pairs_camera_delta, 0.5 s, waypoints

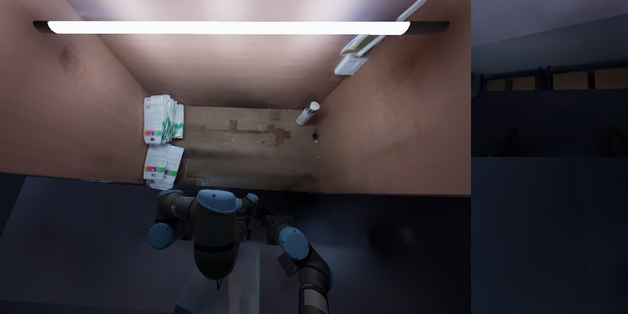R -112 754 606, 26 -49 83, 94 34 -8, 87. L 1 540 865, -33 93 13, 93 35 -11, 87. Camera 895, -2 -25 -97

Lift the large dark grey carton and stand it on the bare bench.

R: position x=+0 y=-31 z=-41 rotation rx=-1.3 ry=-1.0 rz=-1.9 | L: position x=-10 y=-33 z=-34 rotation rx=-0.8 ry=-0.7 rz=-2.3 grip=-1
